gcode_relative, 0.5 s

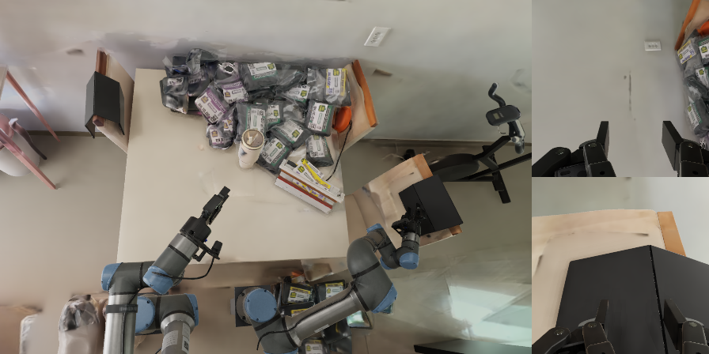R 394 -1023 129, 88 -44 -20, 5 -32 94, 49. L 319 -71 579, 80 -61 0, 0 0 -100, 48. Camera 1 -10 1494, 37 -19 -91, -7 -98 17

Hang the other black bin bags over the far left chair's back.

T1 G91 G1 X-10.2 Y11.8 Z-61.9 A-5.5 B-0.7 C0.0 S48.4
T2 G91 G1 X0.0 Y0.0 Z0.0 A0.0 B0.0 C0.0 S48.3
